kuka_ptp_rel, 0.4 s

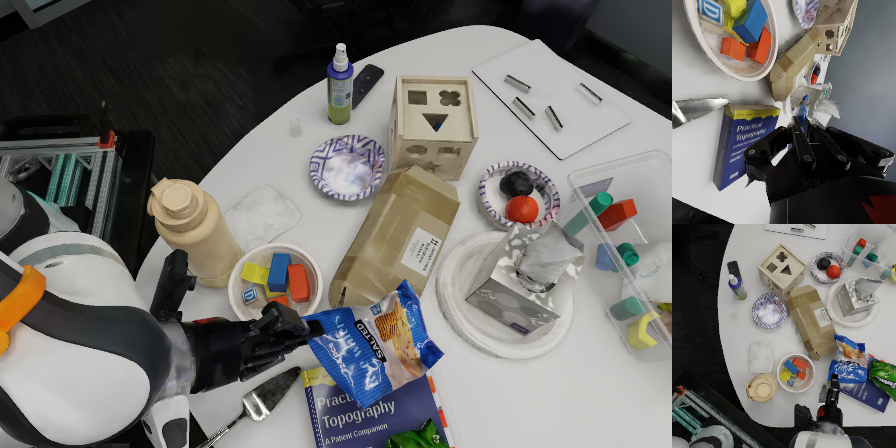R joints -50 2 13 -151 104 136 -70, 456 -198 185, 78 24 -57, 47 37 80, 12. Camera 479 -322 739, 3 45 -89, 100 -7 0

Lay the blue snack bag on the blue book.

PTP_REL {A1 -0.71, A2 5.49, A3 -1.40, A4 1.71, A5 6.54, A6 -1.22, A7 -7.44}
GRIP(11.3)
